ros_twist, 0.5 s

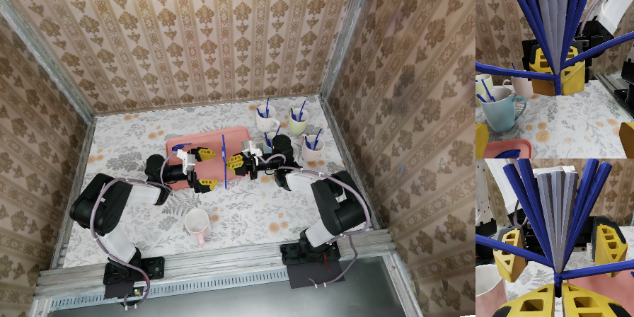R 258 -51 213, 1 100 -4, 100 -1 0, 3. L 263 1 197, -1 -100 6, -100 0 -4, 93. Camera -192 -49 961, 54 -4 -84, -10 -100 -2

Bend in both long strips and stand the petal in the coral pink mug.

right_twist: {linear: {x: 0.000, y: 0.001, z: 0.001}, angular: {x: 0.00, y: 0.00, z: 0.01}}
right_gripper: {position: 0.000}
left_twist: {linear: {x: 0.000, y: -0.022, z: 0.001}, angular: {x: 0.01, y: 0.00, z: -0.01}}
left_gripper: {position: 0.093}
